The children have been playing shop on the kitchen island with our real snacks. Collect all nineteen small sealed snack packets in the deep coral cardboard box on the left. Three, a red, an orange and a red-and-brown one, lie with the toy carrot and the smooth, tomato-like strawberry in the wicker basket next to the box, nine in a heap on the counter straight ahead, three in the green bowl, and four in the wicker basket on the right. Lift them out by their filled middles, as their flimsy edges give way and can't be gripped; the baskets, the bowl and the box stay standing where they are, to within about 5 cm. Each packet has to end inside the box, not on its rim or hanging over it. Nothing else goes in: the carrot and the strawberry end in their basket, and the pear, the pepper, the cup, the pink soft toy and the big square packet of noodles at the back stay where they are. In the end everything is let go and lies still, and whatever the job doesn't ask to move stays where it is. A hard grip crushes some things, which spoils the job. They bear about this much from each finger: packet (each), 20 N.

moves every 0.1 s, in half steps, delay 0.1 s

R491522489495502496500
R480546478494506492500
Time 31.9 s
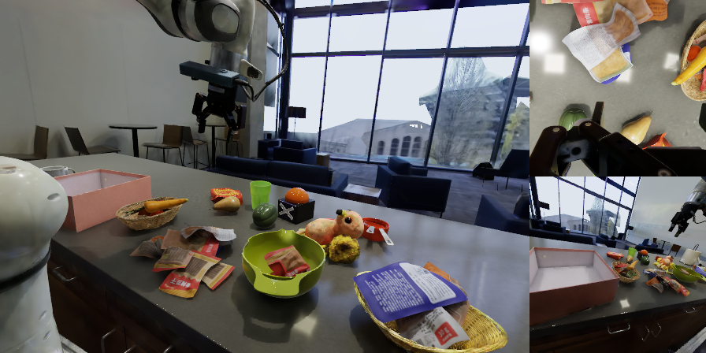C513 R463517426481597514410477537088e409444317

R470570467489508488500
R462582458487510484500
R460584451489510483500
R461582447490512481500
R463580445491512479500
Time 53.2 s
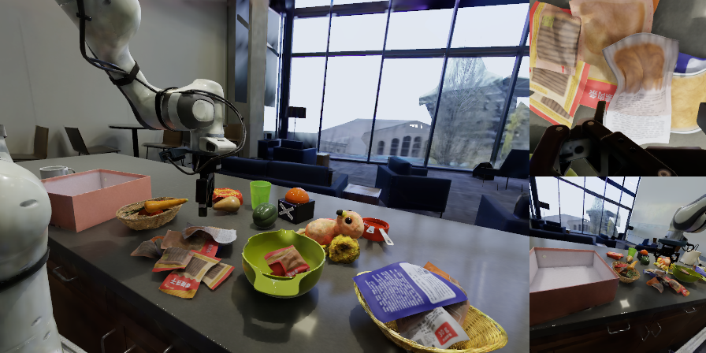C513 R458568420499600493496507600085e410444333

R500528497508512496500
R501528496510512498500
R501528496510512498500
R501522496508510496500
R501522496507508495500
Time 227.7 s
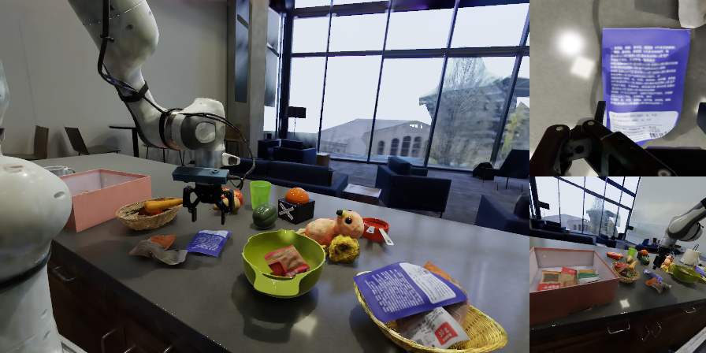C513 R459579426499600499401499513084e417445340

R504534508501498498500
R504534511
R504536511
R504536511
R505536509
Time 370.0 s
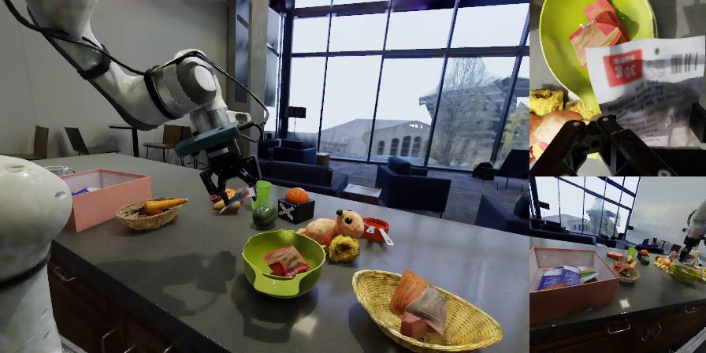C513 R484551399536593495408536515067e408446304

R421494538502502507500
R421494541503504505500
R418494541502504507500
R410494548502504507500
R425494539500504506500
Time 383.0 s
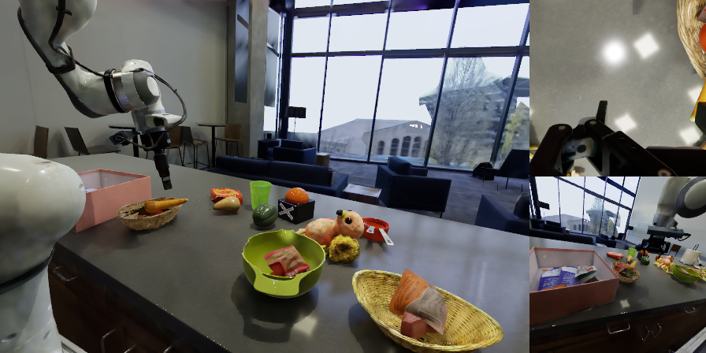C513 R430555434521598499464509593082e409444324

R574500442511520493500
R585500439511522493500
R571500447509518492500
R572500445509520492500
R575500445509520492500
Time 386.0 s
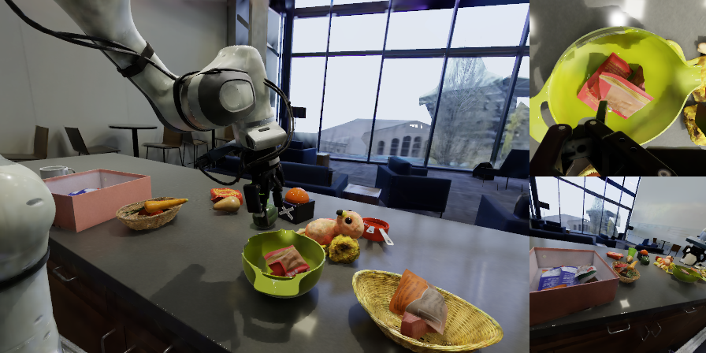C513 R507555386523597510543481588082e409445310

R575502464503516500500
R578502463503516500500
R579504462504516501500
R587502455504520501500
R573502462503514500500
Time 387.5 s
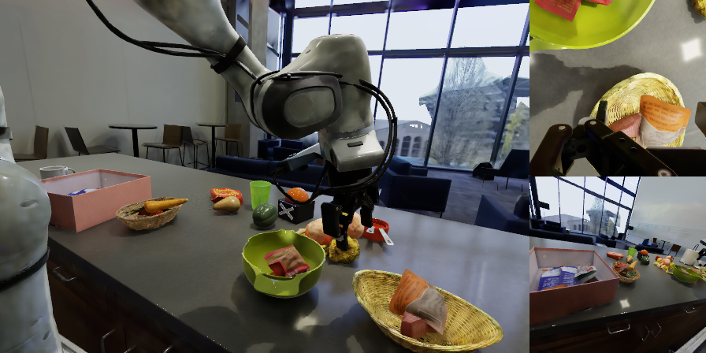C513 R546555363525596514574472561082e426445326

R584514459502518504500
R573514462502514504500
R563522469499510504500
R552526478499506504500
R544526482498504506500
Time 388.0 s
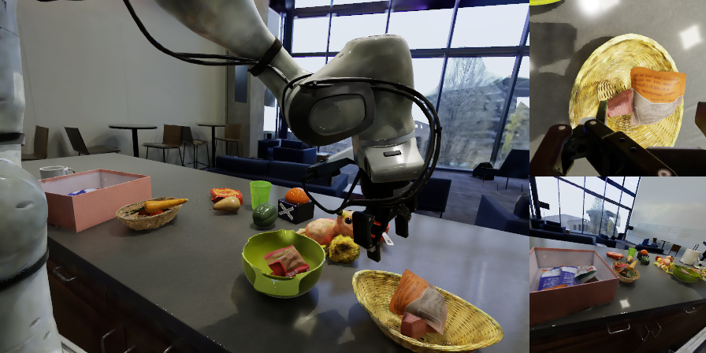C513 R558556357526595514581470551082e433448334

R537526487498502506500
R530522489
R526520491500498506500
R522518492
R518518494500498506500
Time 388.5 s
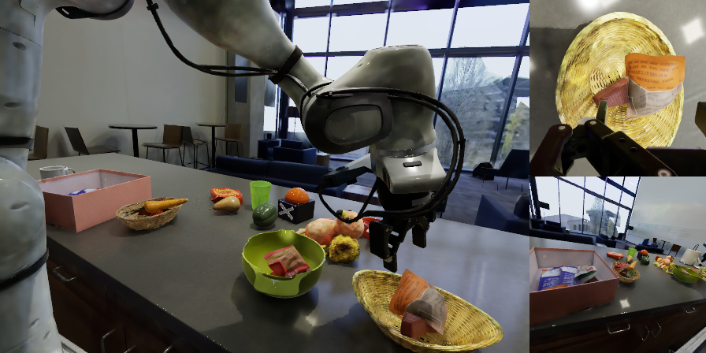C513 R564559354526596513582471549082e439450340

R517518496
R517518499502500504500
R512514502
R506512502
R502510504500496506500
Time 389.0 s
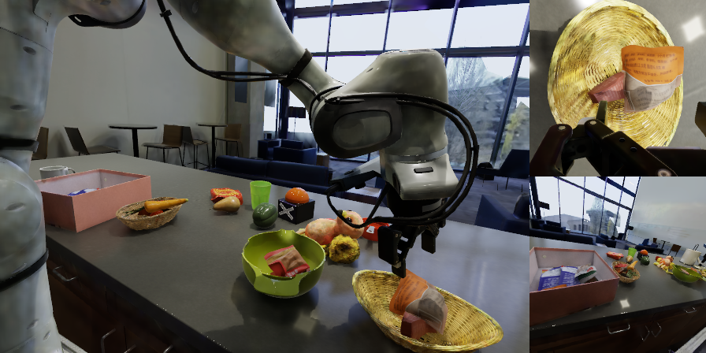C513 R567560353526596513583471547082e441452341

R499510504500496506500
R499508504502496504500
R499508504502496504500
R499508502
R500506500
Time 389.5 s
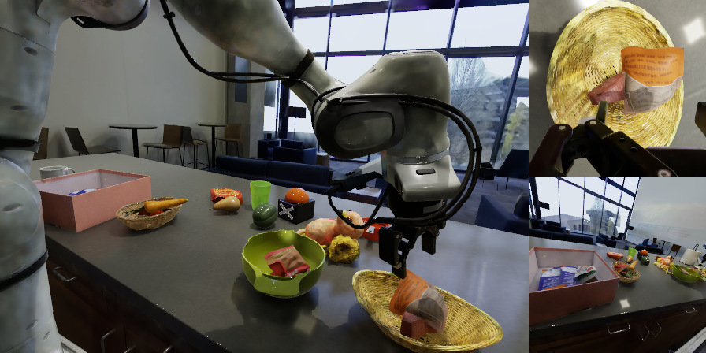C513 R566561353525596514583472548082e442452342

hold
hold
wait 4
R500504503
R503508505503498497500
R506514508
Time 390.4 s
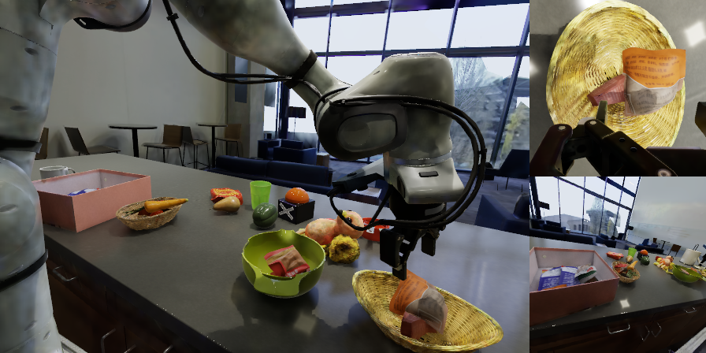C513 R567562354524596515583472549082e443453342

R509518508502498494500
R513518506501498493500
R515516504499498492500
R514516502499498492500
R514518502501500490500
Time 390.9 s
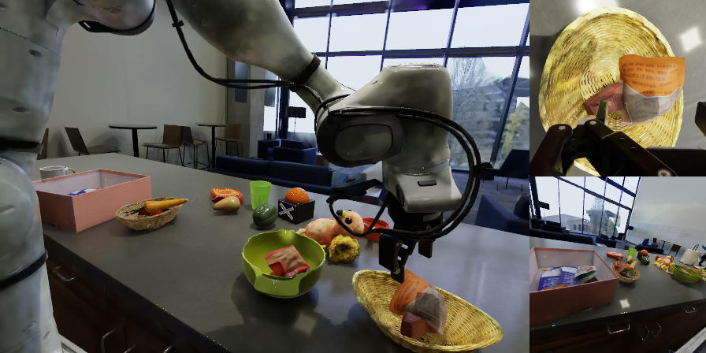C513 R567565356525595517581470550082e444454343

R513518500502500491500
R513520500502500491500
R511520499501498490500
R511520499501498490500
R511520499501500490500
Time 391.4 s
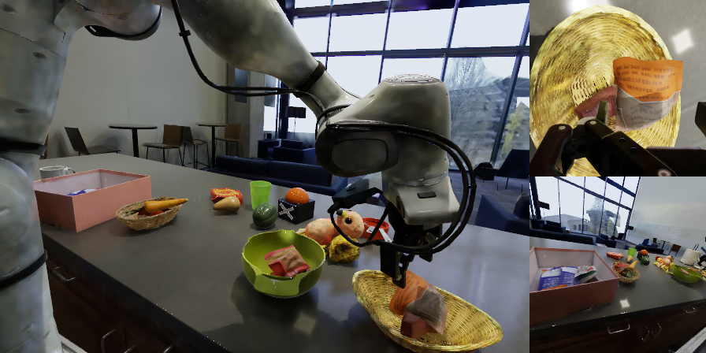C513 R569568357528594520579466550082e446455344

R510520498499500492500
R510520498499500492500
R510520498499500492500
R510518498501498490500
R510518498501498490500
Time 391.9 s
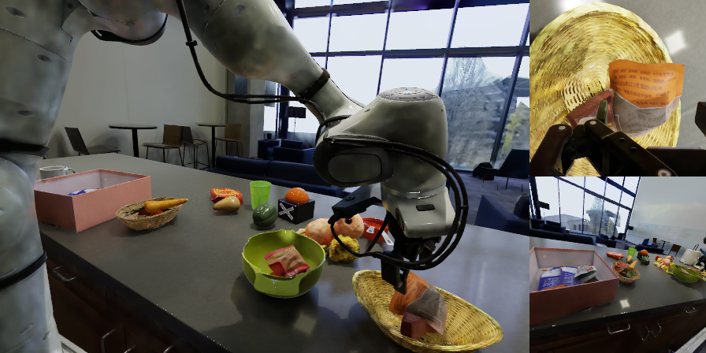C513 R571571358530593522578462550082e448456345

R508518496499500492500
R508518496498500493500
R508518496
R511518496
R514518496
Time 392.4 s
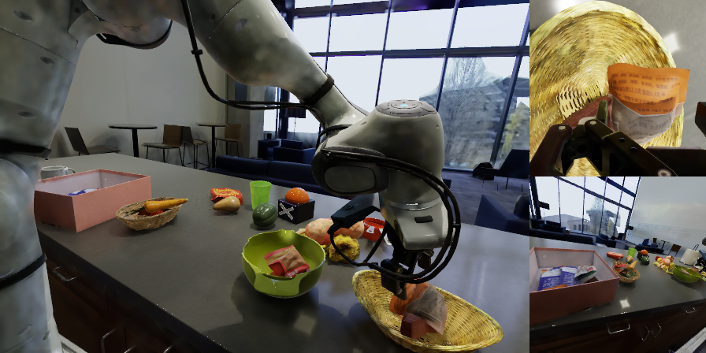C513 R571575359532592524576460551082e450458346

R515518497497502495500
R515520497497502495500
R515520497497502495500
R515520497498502493500
R517518496498502493500
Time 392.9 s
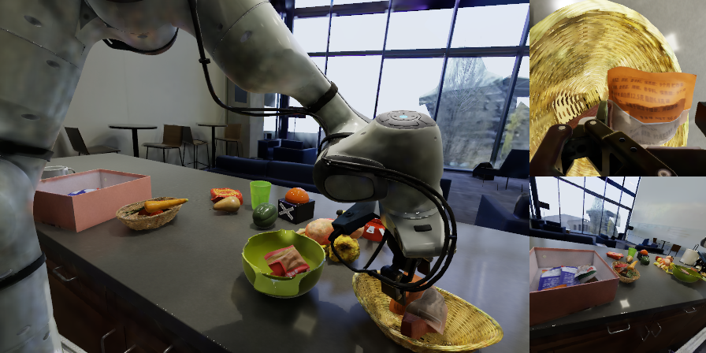C513 R573578360532592524576460551082e453459347

R515516494497502495500
R515516494
R515516494
R515518497
R517518496497502495500
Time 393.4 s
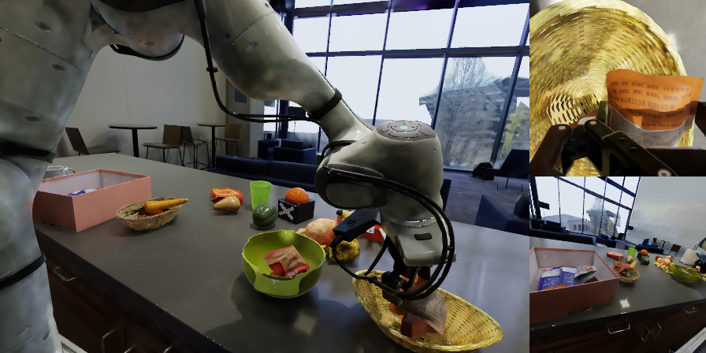C513 R574581361532591524576460551082e455461348

R515516494497502495500
R514510493497502495500
R511504491497502495500
R509500492497502495500
R508500491497502495500
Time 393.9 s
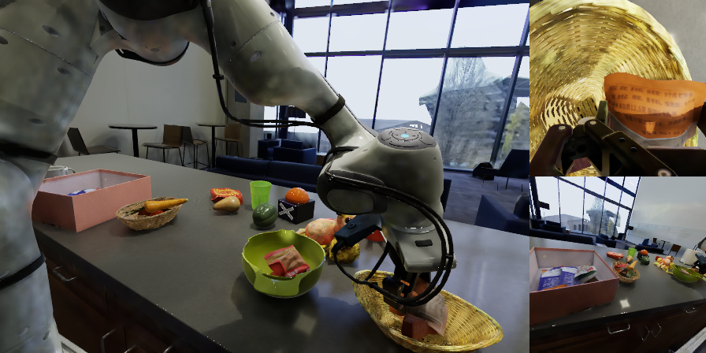C513 R575583361533591524576459551082e456463349

R504500493
R501502496
hold
hold
R496500499
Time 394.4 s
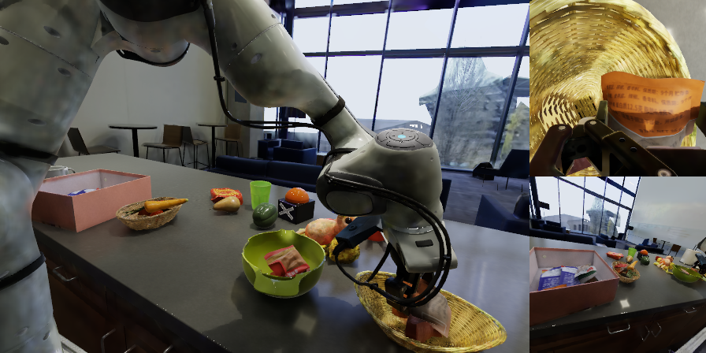C513 R576583361535591523575458551082e457463349

R496500499
R496500499
R496500499
R496500499
R496500499
R496500499
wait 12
R500498500500500500489
R502498501500500500489
R502500501500500500490
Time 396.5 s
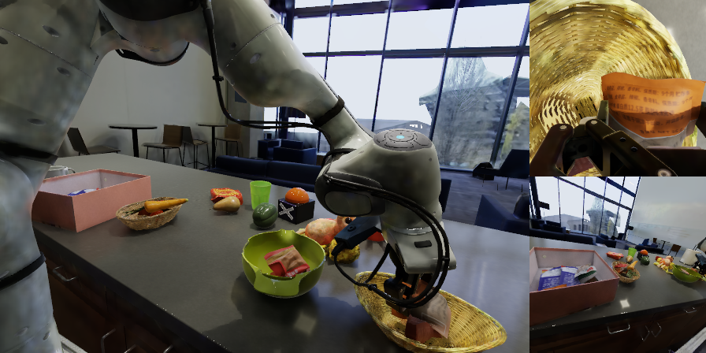C513 R576583360535591523575458551071e456463349

hold
hold
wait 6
R500502500499500502505
R500502500499500502505
R500502500499500502505
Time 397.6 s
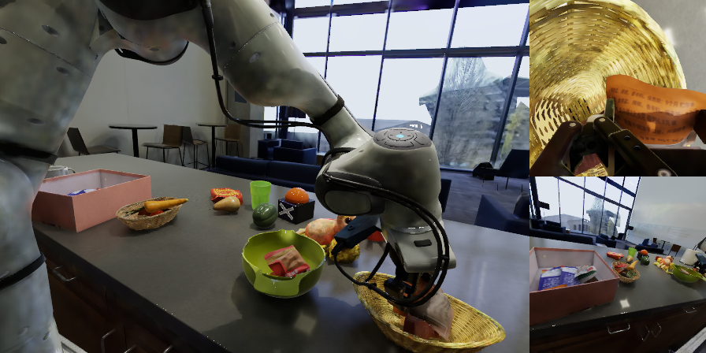C513 R575583360535591523575458551075e456463349

hold
R504496501500500500494
R504494501500500500494
R504494501500500500495
hold
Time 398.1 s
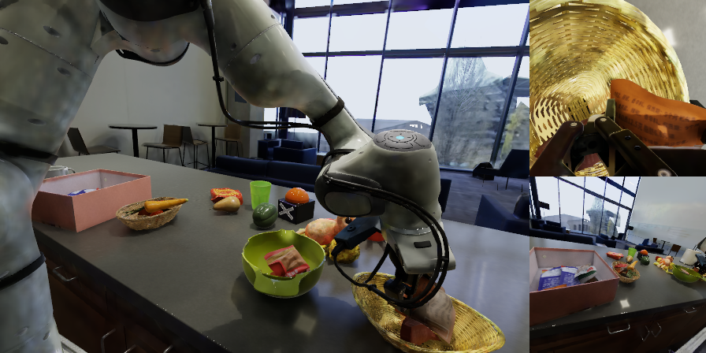C513 R575584360535591523575458551070e457463349

R502496501
R502496501
R503496500
R503496500
R503496500
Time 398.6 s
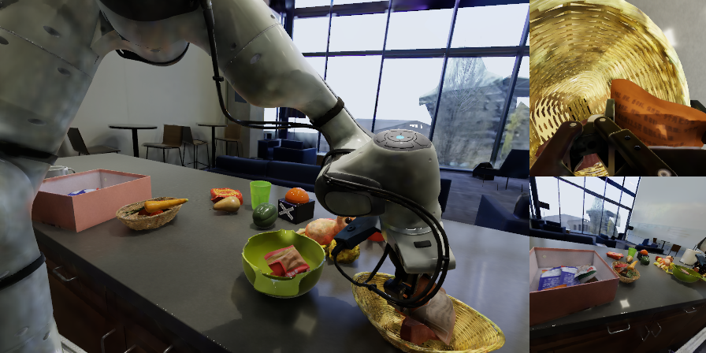C513 R575584360534591523575459551070e457463349

R503496500
hold
hold
hold
R499500502500500500506
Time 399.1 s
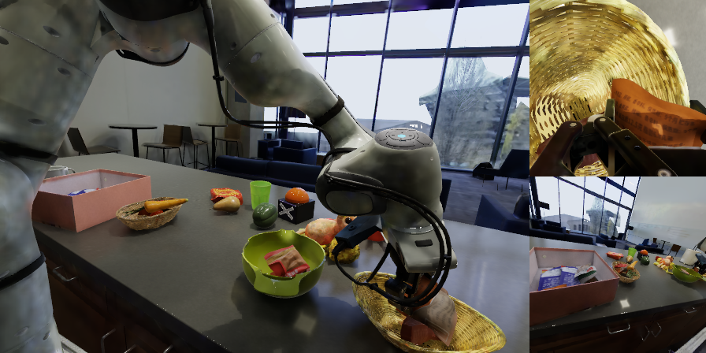C513 R576583360534591523576459551070e457463349

R499502502500500500506
R500500500500500500505
hold
R500500500500500500493
R500502500500500500493
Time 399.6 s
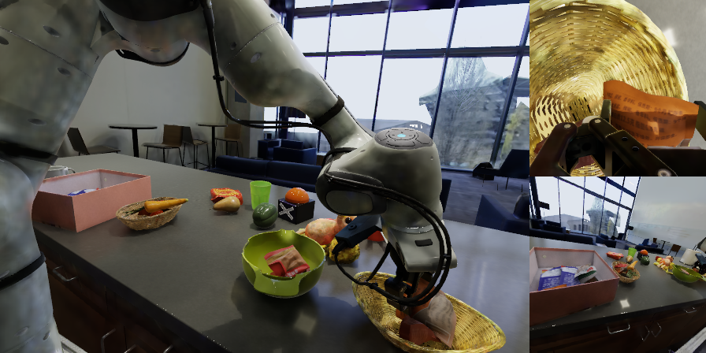C513 R576583360534591523576459551075e456463349

R500502500500500500494
R497504500
R496504499
R496504499
R496504499
R496504499
R496504499
R496504499
R496504499
R496504499
R497504500
R497504500
R497504500
R497504500
R497504500
R497504500
R497504500
R498502499500500500506
R500498500500500500506
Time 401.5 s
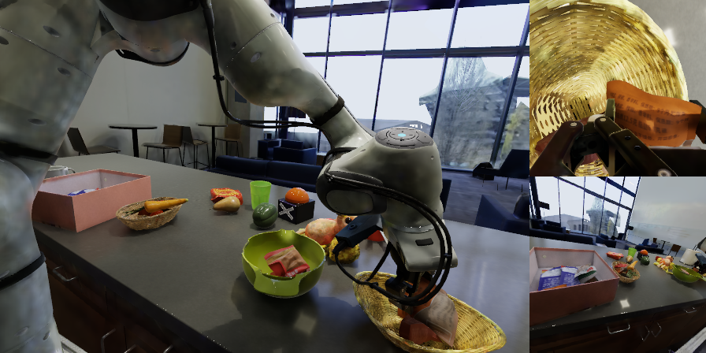C513 R576583361535591523575459551071e456463349

R500498500500500500505
R507492501
R513486503501500498493
R513484503501500496493
R513484503501500496495
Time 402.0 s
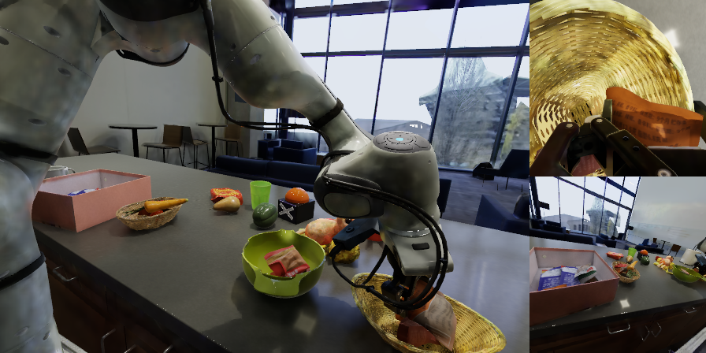C513 R574584360534591523576460551069e457463349

R512486502
R512488502
R510488501
R507490501
R504494498
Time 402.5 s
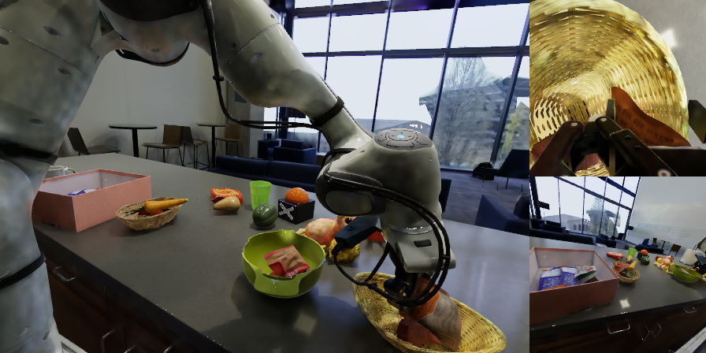C513 R576583361534591523575459551069e456463349

R503496497
hold
hold
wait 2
R498502499500500500506
R500502500502500501506
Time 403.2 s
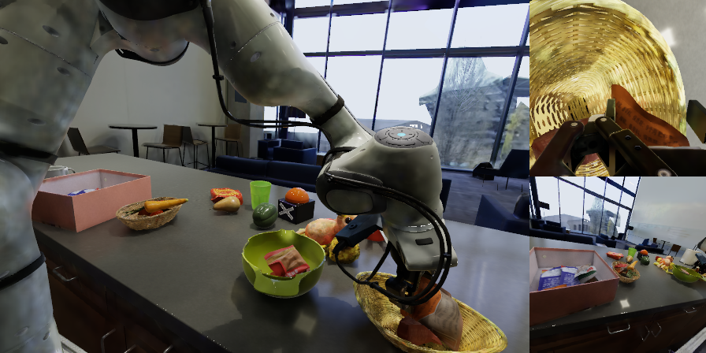C513 R576583360535591523575458551070e456463349

R499502502502500501505
hold
R497502503502500501493
R497502503502500501493
R497502503502500501495
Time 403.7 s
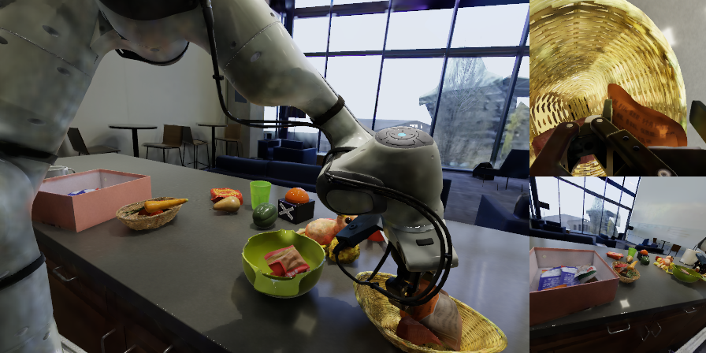C513 R576582360535591523575458551069e456463349

R497502503
R497502503
R497502503
R497502503
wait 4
R500500500499498502506
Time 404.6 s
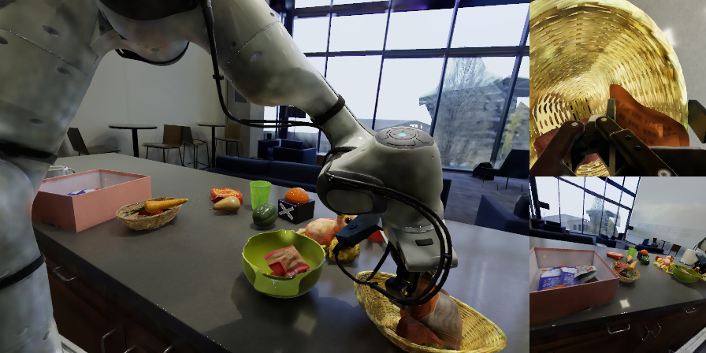C513 R576583361535591523576458550069e456463349

R503498500500500500506
R504498498498500499505
R505496497
R505496497498500499493
R505496497498500499493
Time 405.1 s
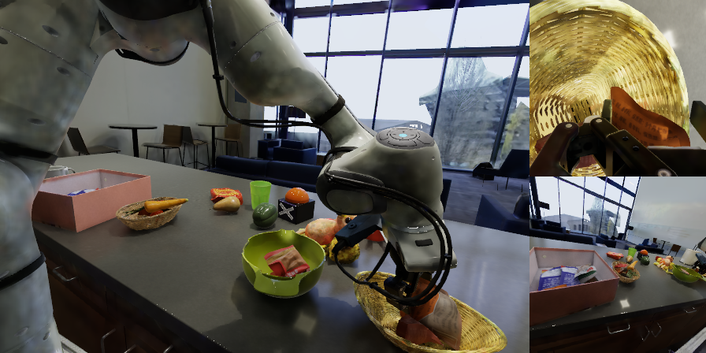C513 R575583361534591524576459550074e456463349

R505496497498500499494
R505496497
R505496497
R505496497
R504498495
R504498495
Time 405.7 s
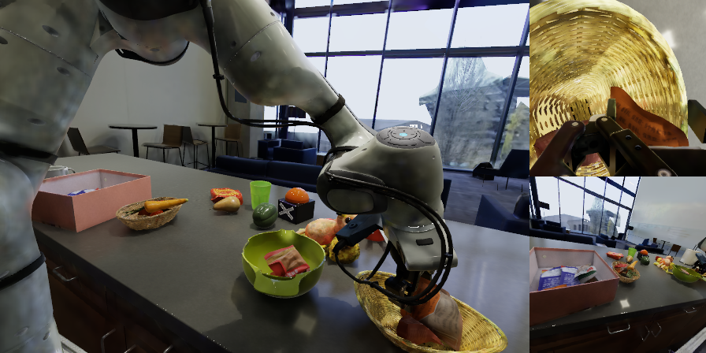C513 R576582361534591524576458550068e456463349

R501500496
hold
hold
hold
R498502499497500500506
R500502500497500500506
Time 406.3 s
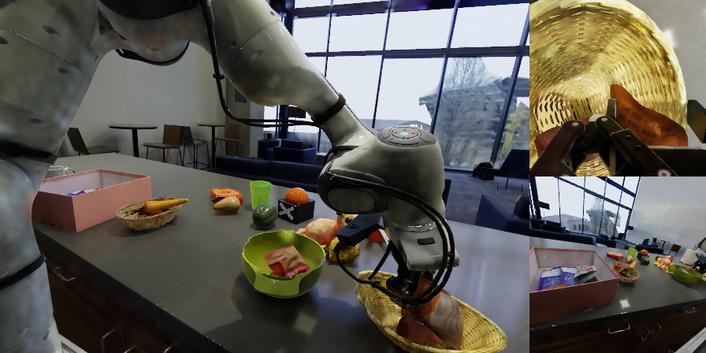C513 R576582361534591523575458551069e456463349

R500502500500500500505
hold
R500502500500502500493
R500502500500502500493
R500502500500502500495
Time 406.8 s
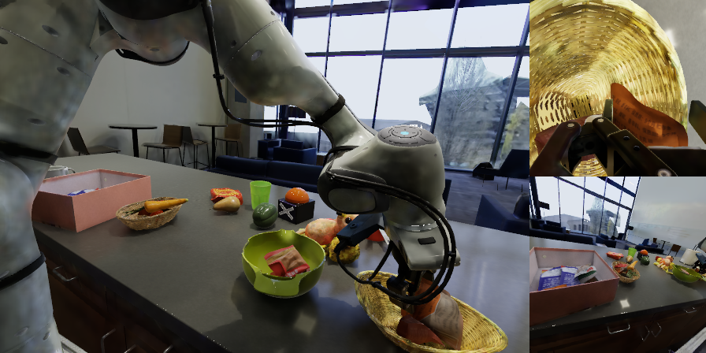C513 R576582360534591523575459551068e456463349

hold
hold
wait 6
R499502502500500500506
R497502500500500500506
R497502500500500500505
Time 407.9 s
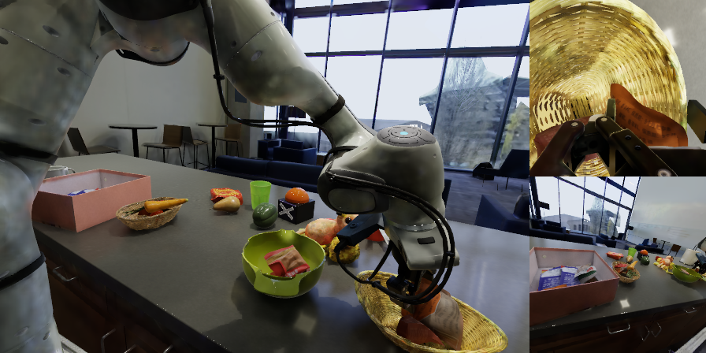C513 R576583361534591523576459551074e457463349

hold
R500496500500500500493
R500494500501500498493
R500494500501500498494
R499496502
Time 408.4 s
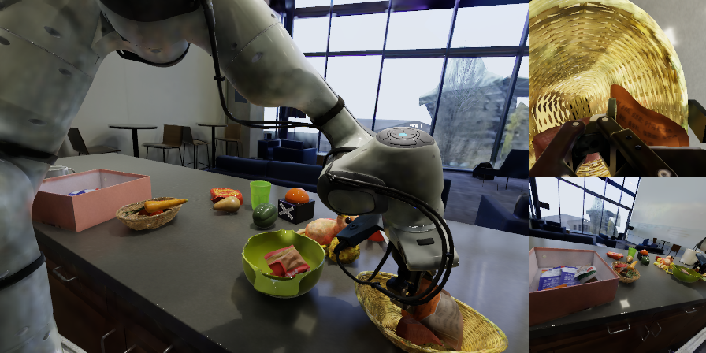C513 R576583360535591522576459551067e457463349

R499496502
R499496502
R499496502
R499496502
R499496502
R499496502
hold
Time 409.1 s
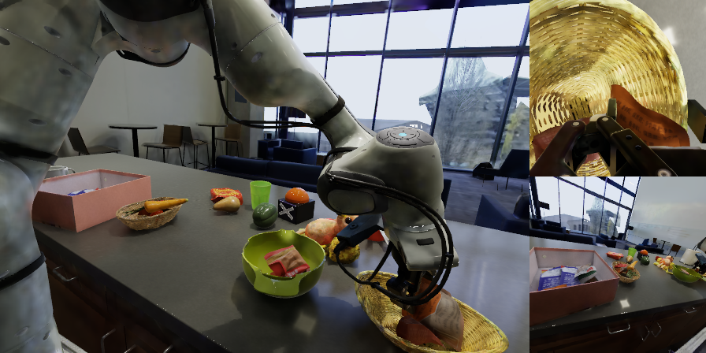C513 R576583360535591522576458550067e457463349

hold
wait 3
R497502500500498500506
R497502500500498500506
R499502502500500500505
hold
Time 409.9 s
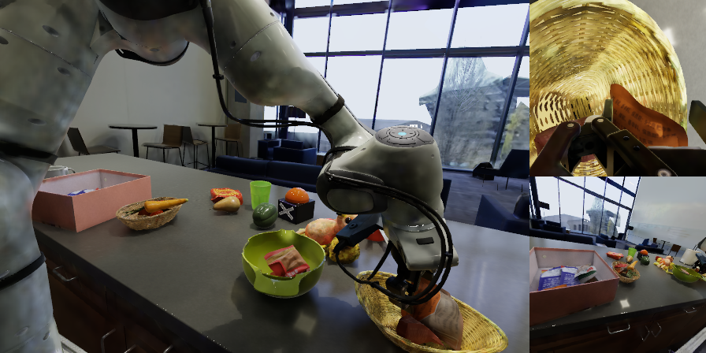C513 R576582361535591523575458551073e456463349

R500500500500500500493
R501502498500500500493
R501500498500500500495
hold
hold
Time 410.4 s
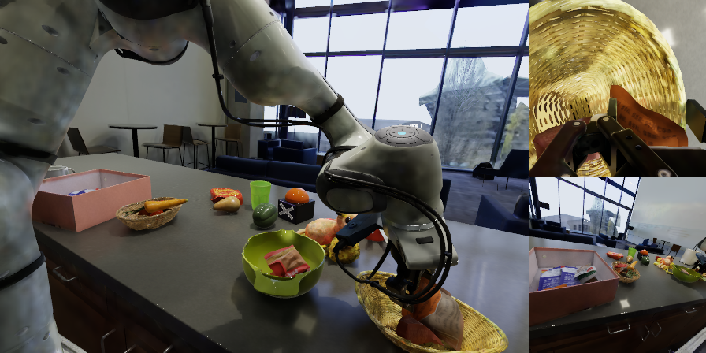C513 R576582361535591523575458551067e456463349

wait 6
R501502498499500502506
R501502498499500502506
R500502500499500502505
hold
R500502500499500502493
R500502500499500502493
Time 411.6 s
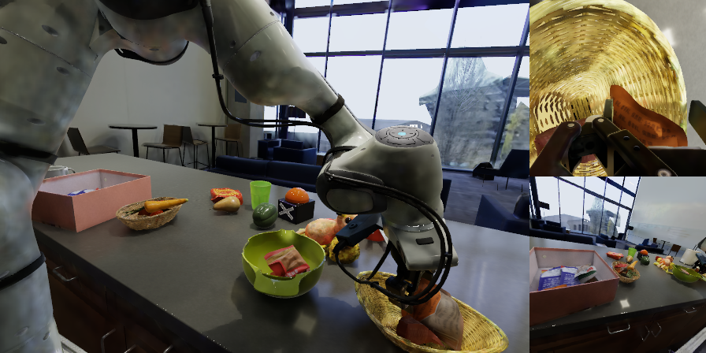C513 R576582361535591523575458551072e456463349

R500502500499500502494
hold
hold
hold
R500500500
